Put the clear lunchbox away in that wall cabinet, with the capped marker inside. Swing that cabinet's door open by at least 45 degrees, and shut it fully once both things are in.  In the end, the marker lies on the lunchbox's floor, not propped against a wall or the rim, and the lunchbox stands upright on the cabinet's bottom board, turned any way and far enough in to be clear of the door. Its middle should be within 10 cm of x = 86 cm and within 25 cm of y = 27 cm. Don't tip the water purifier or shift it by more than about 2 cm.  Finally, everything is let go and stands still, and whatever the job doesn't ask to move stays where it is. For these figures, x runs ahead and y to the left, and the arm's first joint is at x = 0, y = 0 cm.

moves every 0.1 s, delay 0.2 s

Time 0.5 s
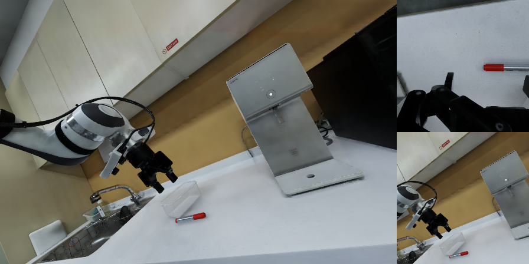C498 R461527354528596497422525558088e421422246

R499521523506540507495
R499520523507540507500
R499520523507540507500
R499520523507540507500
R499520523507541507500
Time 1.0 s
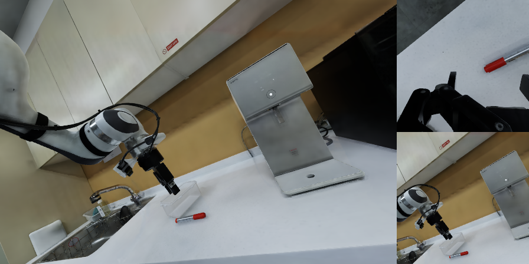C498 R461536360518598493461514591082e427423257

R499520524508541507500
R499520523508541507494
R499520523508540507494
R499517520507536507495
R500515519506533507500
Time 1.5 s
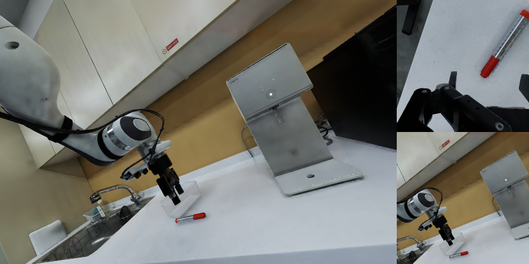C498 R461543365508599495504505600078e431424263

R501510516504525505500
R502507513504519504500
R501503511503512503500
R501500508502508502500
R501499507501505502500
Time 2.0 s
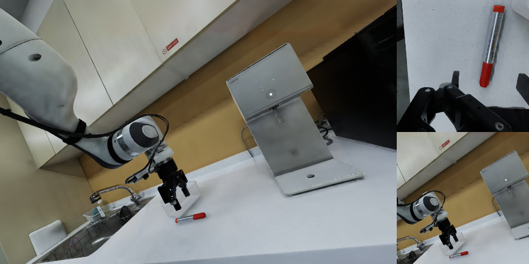C498 R461549369502600498536501593075e434425268

R501498507501504501500
R501498506501503501500
R501498506501502501500
R501499505
R500499503
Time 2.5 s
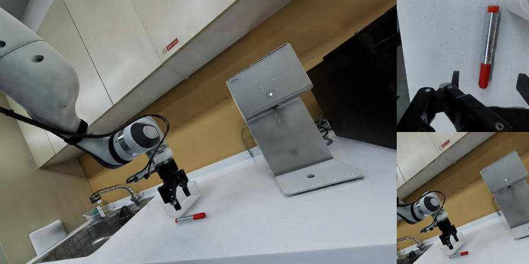C498 R461549370501600499540500592075e435426268

R500500502
hold
hold
hold
hold
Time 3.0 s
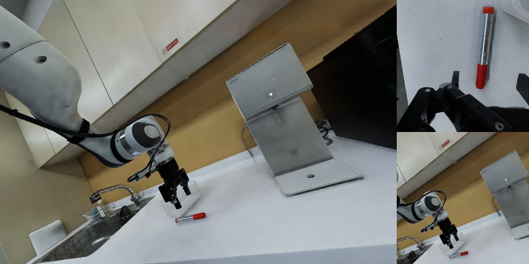C498 R461549371501600500541500591075e435426269

R497504501500500500494
R495509502500501500494
R492519505500501500483
R491528508500501500488
R492534507500500500482
R494537506500500499492
R497534504500499498488
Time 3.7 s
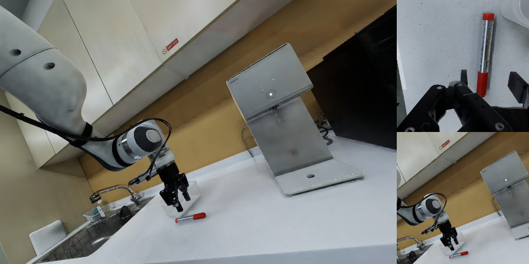C498 R459554373499600500542501591056e437428272

R499530502
R500522500500499497494
R501516499500499497500
R502509499500498497500
R502505499500498497500
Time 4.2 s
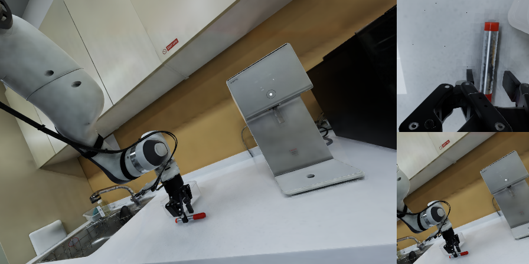C498 R457564374498600500543501590043e440431278

R503502499500498497500
R503501499500498497500
R503501499500498497500
R503501499500498497500
R502501499
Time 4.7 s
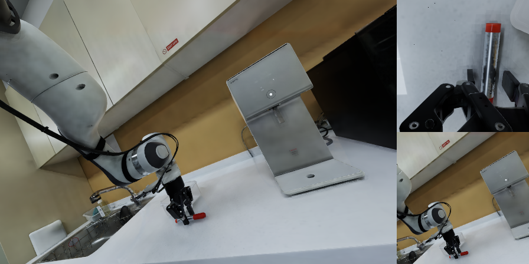C498 R458566374498600500543501590042e441431279

hold
hold
R500500498
R500500498
R500500498
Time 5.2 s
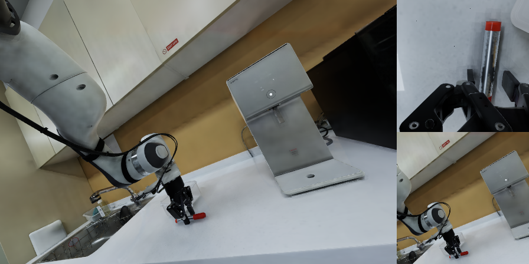C498 R458566374500600500541500591042e441431279

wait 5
R500499499500500500460
R500499499500500500460
R500499499500500500461
R500499499500500500470
R500499499500500500479
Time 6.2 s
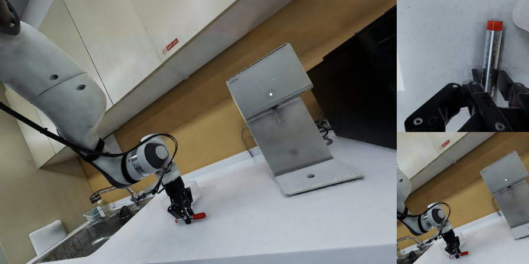C498 R458566374500600500541500591021e440431279

R500499499500500500484
R500499499500500500484
R500499499500500500484
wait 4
R499495499
R498491498
R495477495500497500490
R492465492500495500490
R488446488499489501490
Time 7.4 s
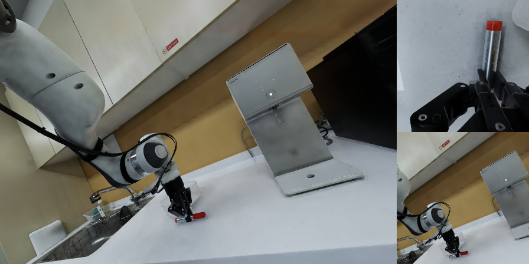C498 R458565374501600500541500591016e440430278

R485431485498483501490
R485430491498477502490
R485434498499472502490
R486454515498468502490
R488472530498464503490
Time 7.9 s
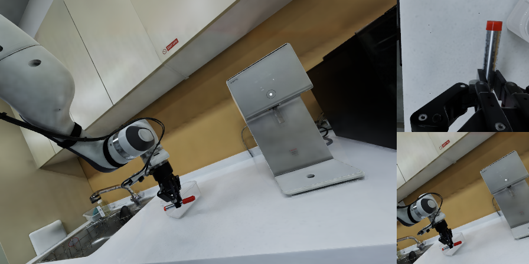C498 R455546372503600501526498596016e433426268

R489490544497462504490
R491502554496460504490
R492509562496459503490
R493512566496458503490
R493514566495459503490
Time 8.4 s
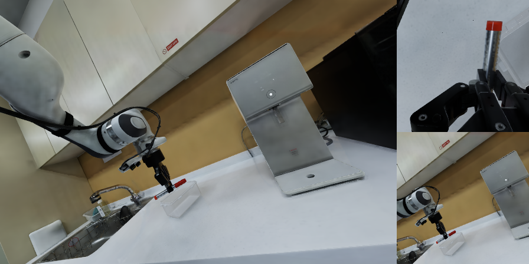C498 R452535381503600503483497599016e432426268

R494514565495460502490
R495514557496466502490
R496515549496471502490
R498514535497480502490
R499513524497486502490
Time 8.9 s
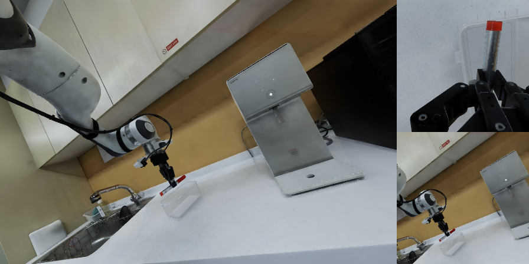C498 R449538402502600503438499579016e440434284

R499509515497491502490
R499506510497494501490
R499504507497496501490
R499503506497496501490
R499503505497497501490
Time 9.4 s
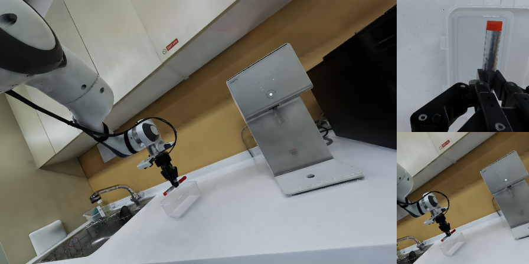C498 R449541407501600503432499573016e442438290

R499504505497497501490
R500504506498497501490
R500503505
R500501504
hold
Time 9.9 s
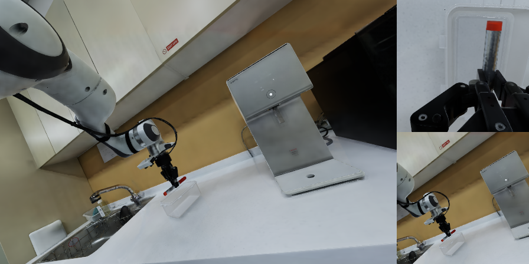C498 R449542407500600501430500571016e443439292

hold
R500498499
R500499498
R500499498
R500500497
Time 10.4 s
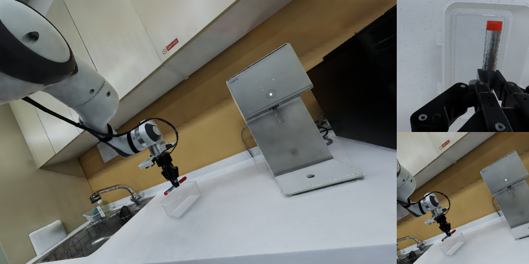C498 R449542408500600500429500570016e443441293

R500500497
R500500497
R500500497
R500500497
R500500497
R500499498
R500499498
R501499498
R501499498
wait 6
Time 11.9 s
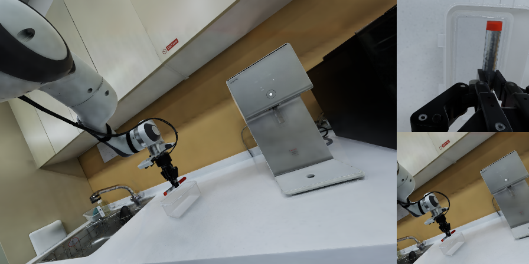C498 R449542408500600500429500570016e443440292

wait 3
R499500502
R499505502
R499510502
R499524501
R499536501500501500490
R499544502
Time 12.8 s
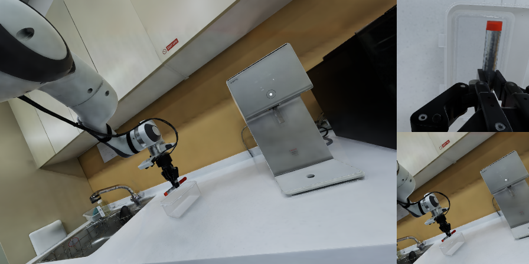C498 R449543407500600500429500570016e443440293

R499549503
R498544505
R498538506500502500490
R497527507
R497518507
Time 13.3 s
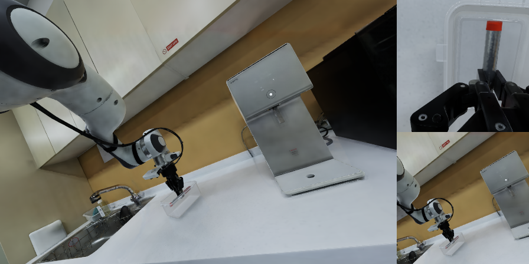C498 R449556406500600500429500570016e445443295

R498511507
R498507506
R498505506
R498505506
R498505506
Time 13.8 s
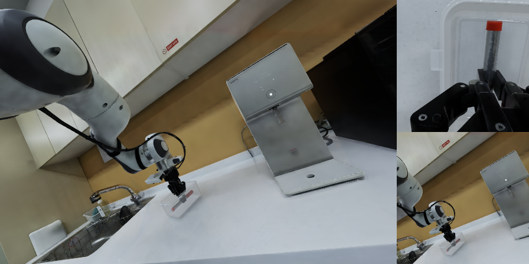C498 R449561406499600500429500571016e446445297

R498505506
R498505506
R498504505
R500503505
R501501504
R501499503
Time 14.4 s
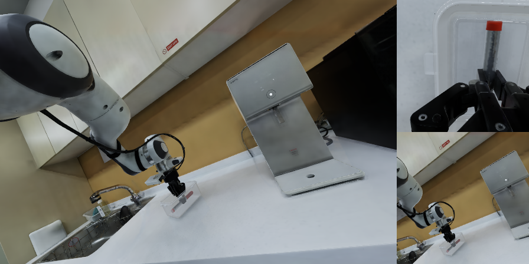C498 R448562407500600500430500571016e445446298

hold
hold
hold
R500500498
R499500498
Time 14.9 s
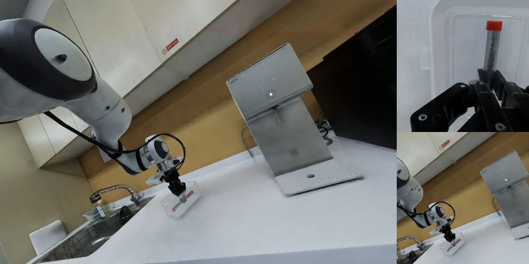C498 R449562408500600500430500572016e446446299

R499500498
R500500498
R500500498
R500500498
R500500498
R500500498
R500500498
R500500498
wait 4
R500499499500500500514
R500499500500500500510
R500499500500500500510
hold
hold
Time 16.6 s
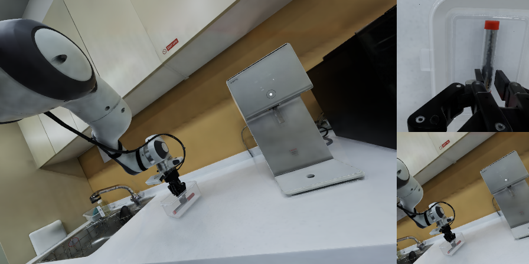C498 R449562408500600500430500572025e445446298

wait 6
R500492500
R500485500
R500465499
R500449499
R500430499502501498500
R499419500504501496500
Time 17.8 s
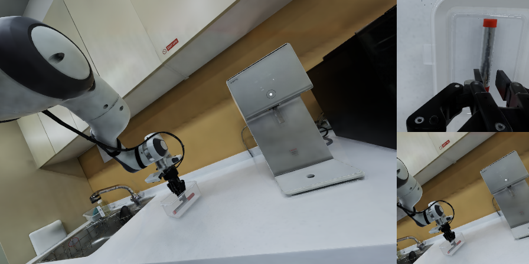C498 R449556408501600500430501572026e444444296

R499418502508503490500
R499422504511504485500
R500429506514506477492
R501435507517508472492
R503439507519509469490
